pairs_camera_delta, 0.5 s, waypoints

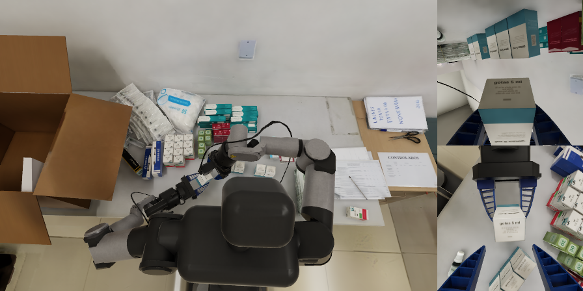R -27 120 1040, -37 46 81, -52 -82 23, 64. L -72 167 1106, 82 -44 37, -54 -81 24, 50. Camera 1218, -1 -41 -91

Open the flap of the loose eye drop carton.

R: position x=-29 y=+20 z=+8 rotation rx=-0.6 ry=-0.1 rz=-1.6 | L: rotation rx=+0.0 ry=+0.1 rz=+0.0 grip=-7
